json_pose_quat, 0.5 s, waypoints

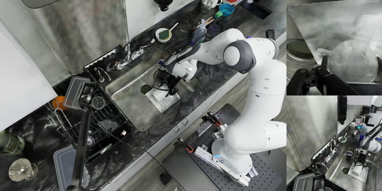R 521 -21 61, 8 52 -85, -99 15 -1, 75. Camera 139 476 1204, 35 -29 -89, -64 -77 0
{"arm": {"position": [0.521, -0.021, 0.061], "rotation": [0.211, -0.629, 0.727, 0.178], "gripper": 0.075}}

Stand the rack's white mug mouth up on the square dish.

{"arm": {"position": [0.504, -0.035, 0.036], "rotation": [0.151, -0.577, 0.795, 0.107], "gripper": 0.034}}
